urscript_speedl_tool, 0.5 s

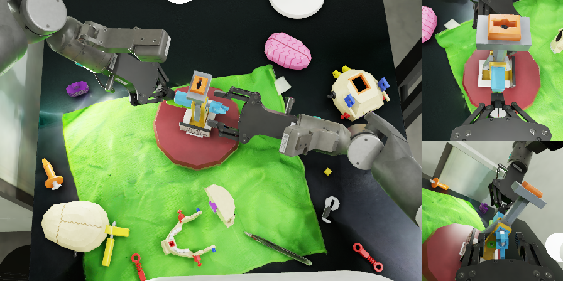R 11 796 312, -97 -3 26, 23 -56 80, 46. L -73 797 339, 69 71 -16, -23 0 -97, 0. Camera 891, 0 95 31, 100 0 0

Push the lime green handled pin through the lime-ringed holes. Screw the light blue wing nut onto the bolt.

speedl(in_tool([0.000, 0.001, 0.001, 0.00, -0.02, -0.01]), a=5) # right
rq_move(155) # right
speedl(in_tool([0.000, 0.000, 0.000, 0.00, 0.00, 0.00]), a=5) # left
rq_move(255) # left
